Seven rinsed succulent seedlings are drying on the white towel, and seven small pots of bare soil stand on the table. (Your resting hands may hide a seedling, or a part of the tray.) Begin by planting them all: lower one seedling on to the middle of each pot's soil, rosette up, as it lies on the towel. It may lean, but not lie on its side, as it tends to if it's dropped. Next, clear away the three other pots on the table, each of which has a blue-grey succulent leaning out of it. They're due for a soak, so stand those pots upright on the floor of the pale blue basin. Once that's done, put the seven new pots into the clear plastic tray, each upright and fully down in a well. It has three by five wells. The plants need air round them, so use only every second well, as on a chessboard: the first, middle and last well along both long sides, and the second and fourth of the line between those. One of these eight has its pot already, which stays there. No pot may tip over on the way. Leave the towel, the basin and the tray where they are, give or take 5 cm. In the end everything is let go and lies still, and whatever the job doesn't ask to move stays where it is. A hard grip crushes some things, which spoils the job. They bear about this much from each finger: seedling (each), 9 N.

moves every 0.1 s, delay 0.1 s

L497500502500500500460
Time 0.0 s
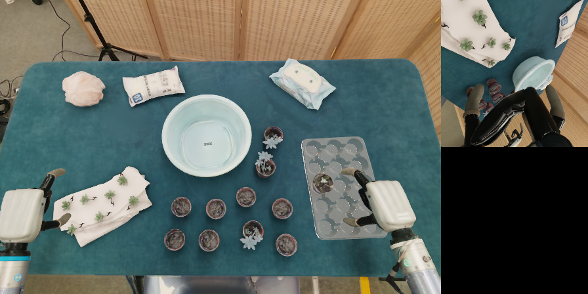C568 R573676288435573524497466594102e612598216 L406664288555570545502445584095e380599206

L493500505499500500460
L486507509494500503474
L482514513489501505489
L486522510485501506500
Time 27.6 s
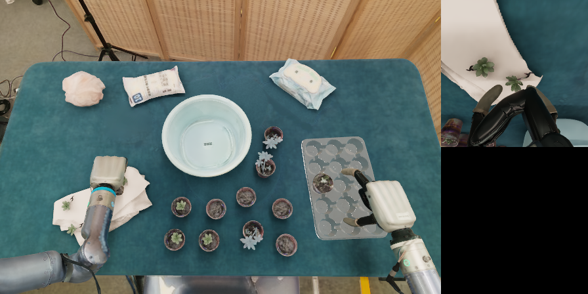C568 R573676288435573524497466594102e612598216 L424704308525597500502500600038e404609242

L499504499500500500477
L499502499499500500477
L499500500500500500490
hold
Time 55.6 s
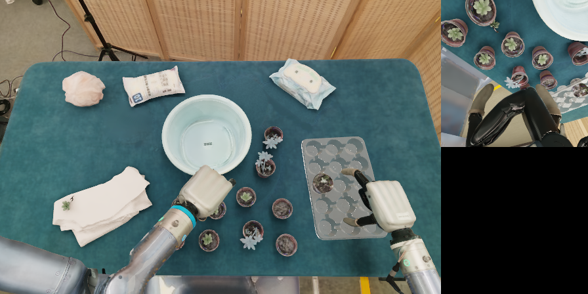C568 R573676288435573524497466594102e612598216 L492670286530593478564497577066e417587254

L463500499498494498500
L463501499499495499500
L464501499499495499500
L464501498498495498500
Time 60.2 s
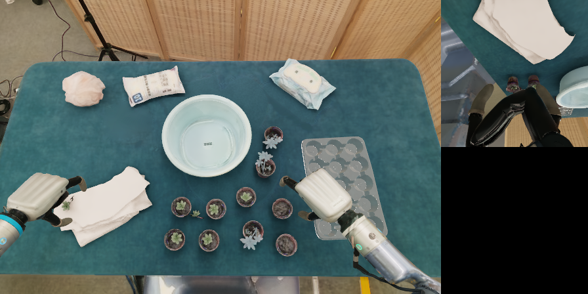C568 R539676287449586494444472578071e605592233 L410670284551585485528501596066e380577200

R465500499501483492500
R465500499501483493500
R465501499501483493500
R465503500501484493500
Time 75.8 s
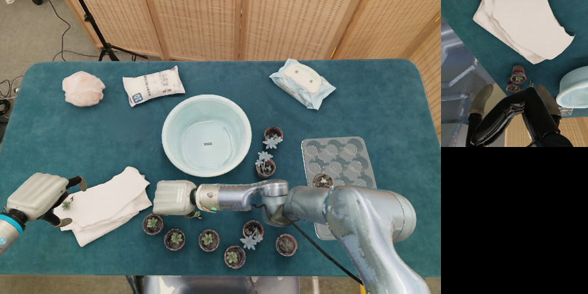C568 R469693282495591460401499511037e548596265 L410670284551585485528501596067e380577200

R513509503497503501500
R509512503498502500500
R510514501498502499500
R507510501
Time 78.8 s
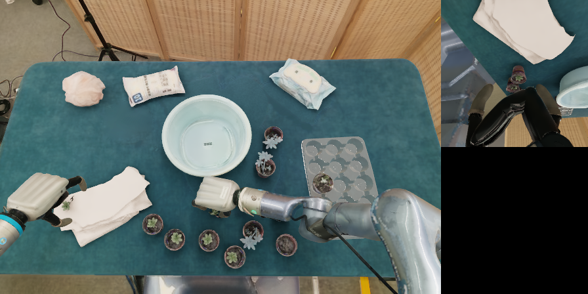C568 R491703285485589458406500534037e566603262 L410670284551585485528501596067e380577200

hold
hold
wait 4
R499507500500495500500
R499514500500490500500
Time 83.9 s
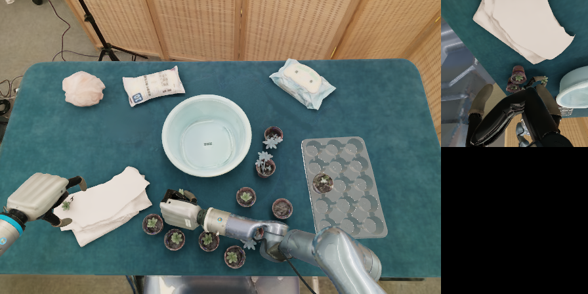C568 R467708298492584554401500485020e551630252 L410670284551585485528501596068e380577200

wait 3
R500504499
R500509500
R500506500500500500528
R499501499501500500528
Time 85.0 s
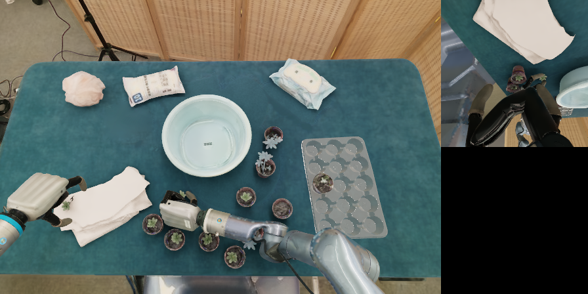C568 R466708297492586551401499486038e551629252 L410670284551585485528501596068e380577200

R501487503486510501500
R501490502485510501500
R502494502485510501500
R502496502484510501500
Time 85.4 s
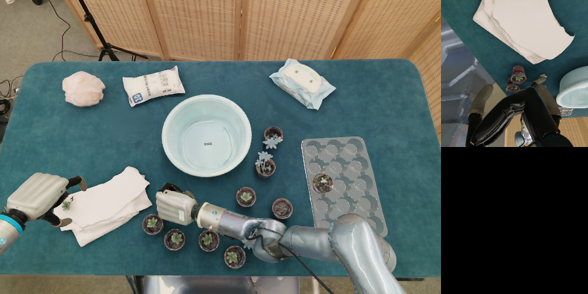C568 R466704297497594534400497499038e555623256 L410670284551585485528501596068e380577200

R501497501484510501500
R500497501485510501500
R500498500484510501500
R500499500484510501500e495488507
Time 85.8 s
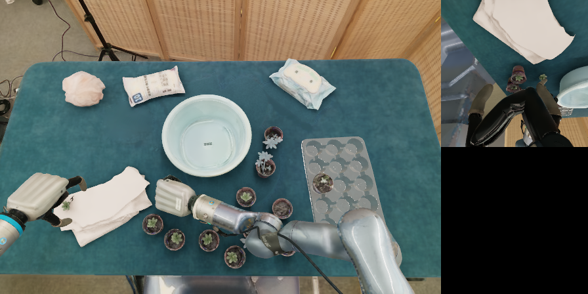C568 R467703297499599512401497514038e557620257 L410670284551585485528501596068e380577200

R499499501486509501500e493488507
R500499500486509501500
R500499500492505501500
R500498502
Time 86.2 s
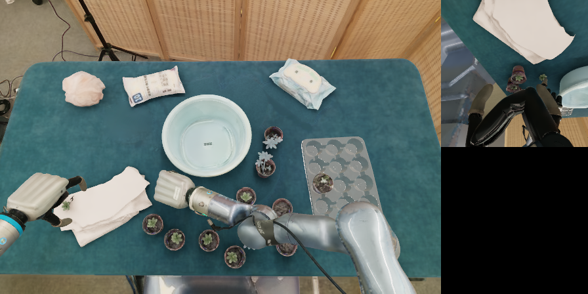C568 R466703297498600493404500527038e555617259 L410670284551585485528501596068e380577200

hold
hold
hold
hold
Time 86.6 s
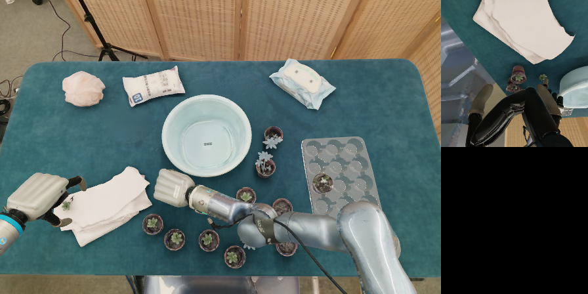C568 R466703297497600492404499527038e555617259 L410670284551585485528501596068e380577200

R501507498
R502514496
R501518497
R500518500
R500512500
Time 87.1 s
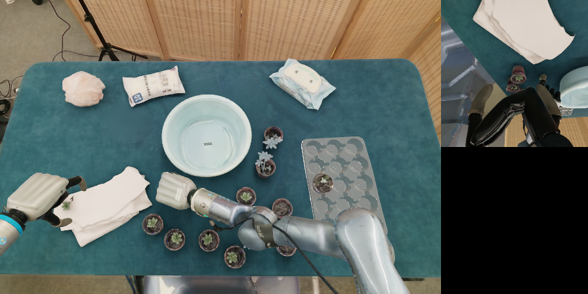C568 R467709297496600491404499528038e554622257 L410670284551585485528501596068e380577200

R501508500
R500503500500500500477
R501501500501500499477e496496502
R499500499500500500492e497496503
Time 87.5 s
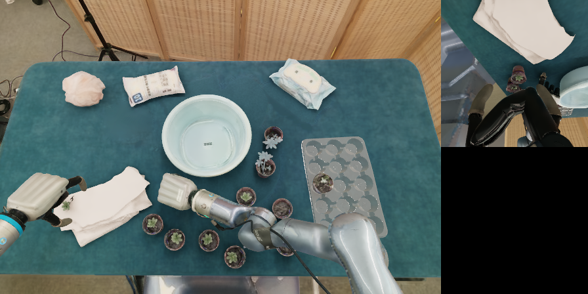C568 R467711297497600492404500528020e553624256 L410670284551585485528501596068e380577200

hold
hold
hold
hold
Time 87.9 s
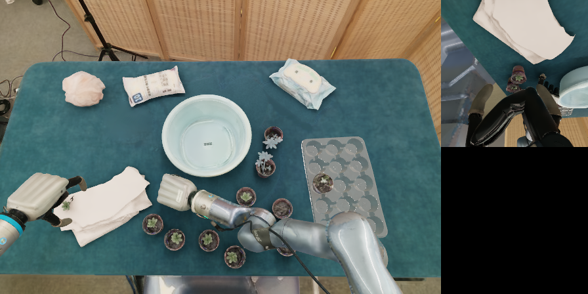C568 R467711296497600492404500528020e554621257 L410670284551585485528501596068e380577200

R501489500
R502478500
R512470498498502501500
R523468497498502501500
R531476497498503500500
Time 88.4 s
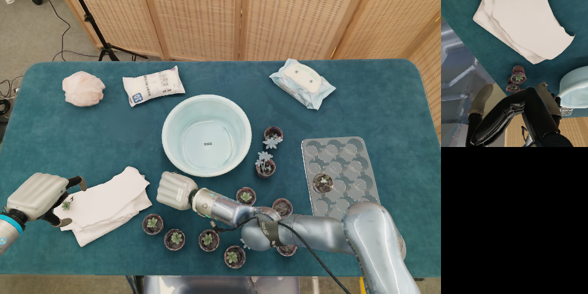C568 R470701296497600493404500527020e558616259 L410670284551585485528501596068e380577200

R535484496
R522493496
R523496498500502500500
R530494495
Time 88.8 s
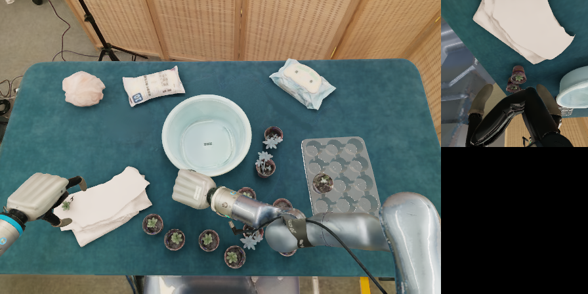C568 R481695294497600492404500529020e569607260 L410670284551585485528501596068e380577200

R536494496
R535495495500502500500
R535497494e528492487
R534497495
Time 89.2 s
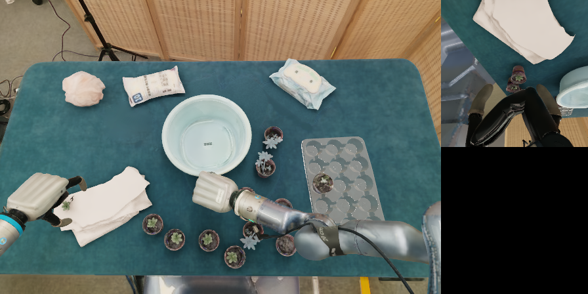C568 R494693292497600491405500531020e580605256 L410670284551585485528501596068e380577200

R535499496501501499500
R535500495
R534500494
R535500494501501499500
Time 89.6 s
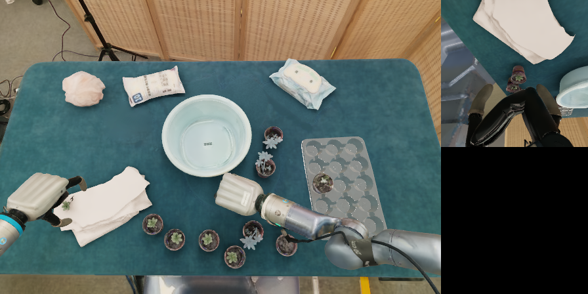C568 R508692290496600491406499533020e591602249 L410670284551585485528501596068e380577200

R536500494
R534501495
R533503495501501499500
R531503496
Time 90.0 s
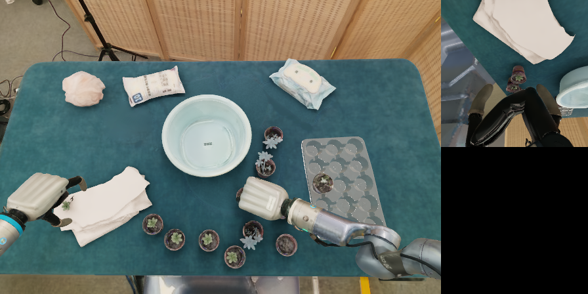C568 R522692288496600491406499535020e597597245 L410670284551585485528501596068e380577200

R527504496
R522503497
R513502497
R510504498
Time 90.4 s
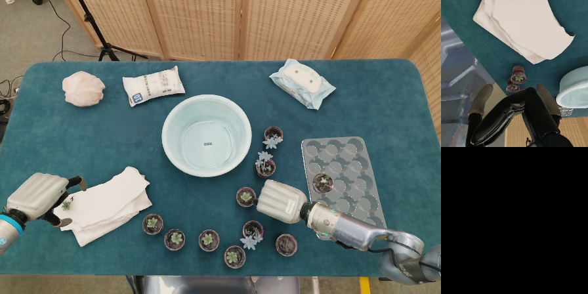C568 R531693286497600492406500535020e599595242 L410670284551585485528501596068e380577200

R509505498
R510507498
R507506498
R506505498
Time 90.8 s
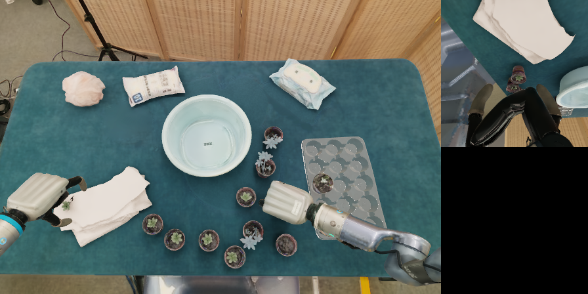C568 R535695286497600492406500535020e599595242 L410670284551585485528501596068e380577200

R506505497
R506505497
R505505497
R502502498
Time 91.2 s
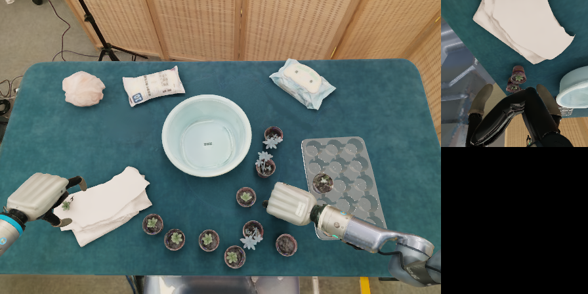C568 R537697286497600492406500535020e600596242 L410670284551585485528501596068e380577200

R501501499
hold
hold
hold
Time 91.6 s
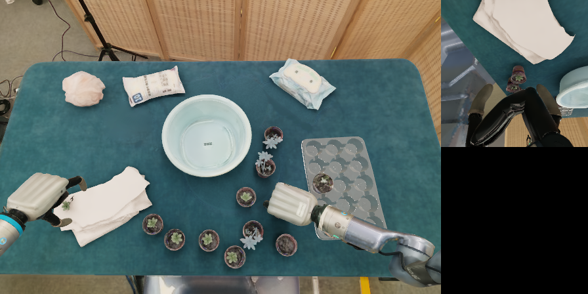C568 R538697285497600492406500535020e600597241 L410670284551585485528501596068e380577200

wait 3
R500504499
R500508498
R500505498500501500527
R500500499500501500527
R499488500500501500513
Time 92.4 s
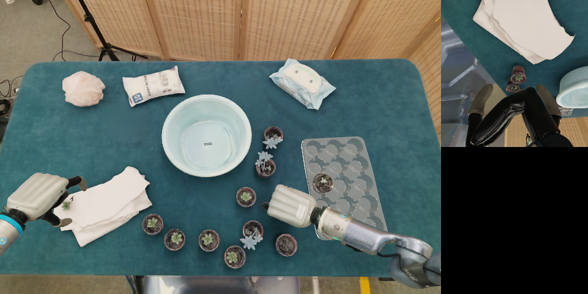C568 R538699285497600492407500536033e600597241 L410670284551585485528501596068e380577200

R500477501500500500505
R503469503499504501532 L492500502501500501471
R505465504499508501532 L483500503501501502471
R504473503499508501516 L483500503501502503489
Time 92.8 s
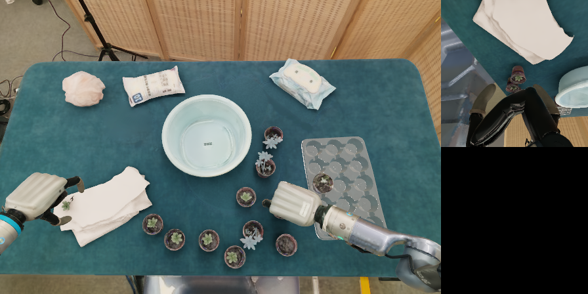C568 R538689285496600491408500539059e602590239 L408670285551585485527500596051e380576201

R509476503498512502505 L478501504502505506500
R513473504497516503500 L471502506503507507500
R519473507496518504500 L467508506504509509500
R523476507496519503500 L471514506504509509500
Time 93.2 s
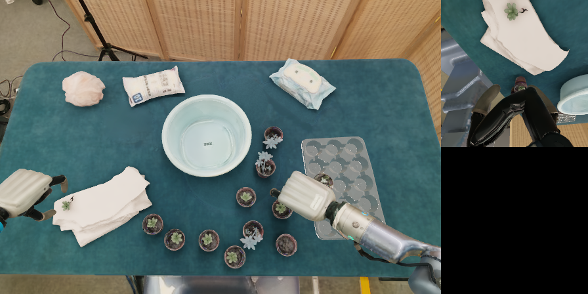C568 R543678286491599489417498556066e605581233 L398671287544589485533499594044e381575205

R528482508496519502500 L478522504503508508500
R528486508496519504500 L483526504503508507500
R531492509497518503500 L489531502503508507500
R529495508497517503500 L492530501503507507500
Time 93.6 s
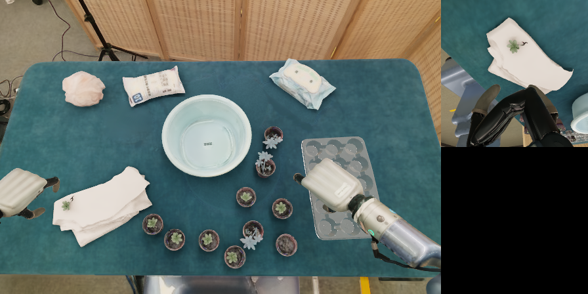C568 R554672289483598487435499576066e606574227 L388680289531594485544499590044e381583209

R519497506498511502500 L498520500502504504500
R514498505499506501500 L499515501501502502500
R515499505499504501500 L499516501
R516500505 L500516500500502501500
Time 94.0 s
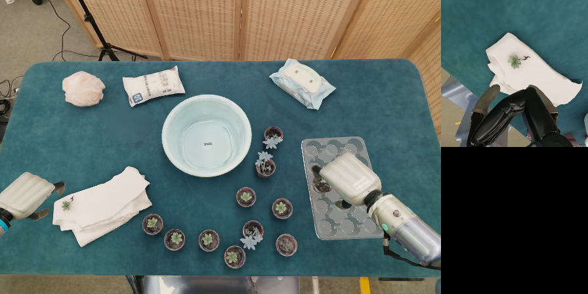C568 R562671292478597487447500585066e607572225 L386689289525596486549500587044e381592211

R513499504500502499500 L501513500
R510499503 L501510501501501501500
R508499503500502500500 L501509500
R508499503 L500508499500501500500
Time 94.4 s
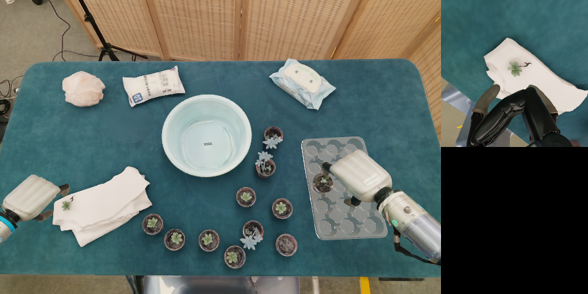C568 R567671293478597487450500586066e607571224 L386694289523596486551500586044e382597212

R507499503500501501500 L499507500
R507499503500502500500 L500508500
R506500502 L501506500500501501500
R503499501 L501503500
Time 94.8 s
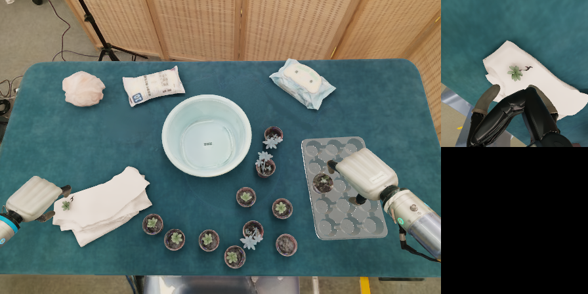C568 R570671294477597487452500587066e607571223 L386697289522597486551500586044e382599213

hold
hold
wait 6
L500507500
L499514500
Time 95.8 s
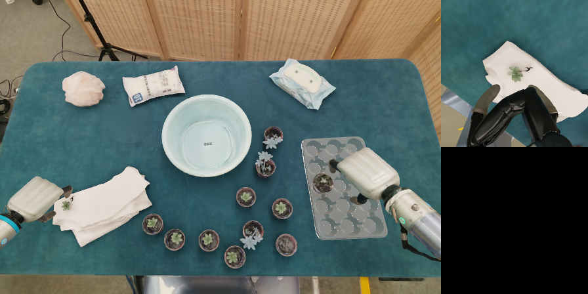C568 R571671294477597487452500588066e607571223 L386698289522597486552501586044e382601213

L499518499
L500519499
L501513499
L500508499
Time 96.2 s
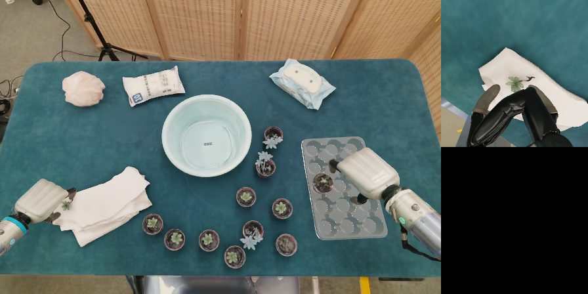C568 R571671294477597487452500588066e607571223 L386704289522597486551501586044e384607214

L499503500501500500476
L500502499500500500476
L499500499500500499493
L498500499
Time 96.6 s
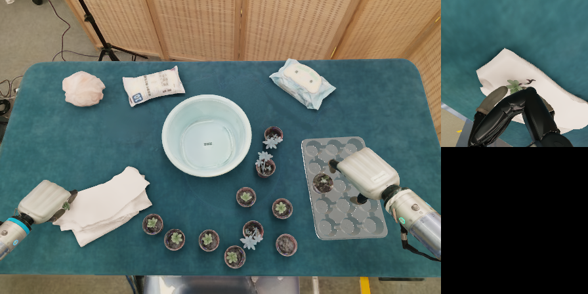C568 R571671294477597487452500588066e607571223 L386706289522597487552500586020e385609215

hold
hold
hold
L501489499
L502478499
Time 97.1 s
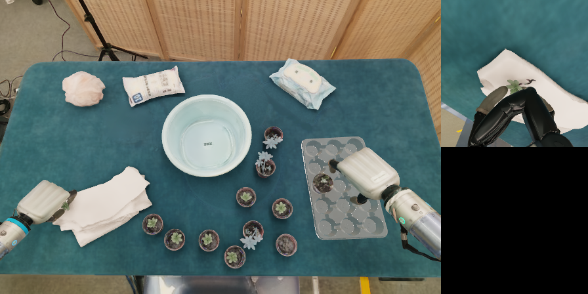C568 R571671294477597487452500588066e607571223 L387705289522597486552500585020e384606214

L511471499500501500500
L523470496500503501500
L532478495500504500500
L530486495500505499500
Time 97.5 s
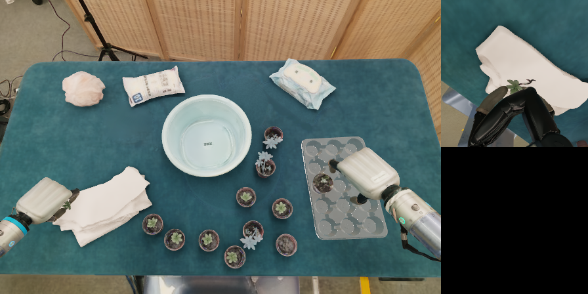C568 R571671294477597487452500588066e607571223 L394695288521597486556500583020e381597211

L531490494500505499500
L518493497500503500500
L520495497500503499500
L526496496500505501500
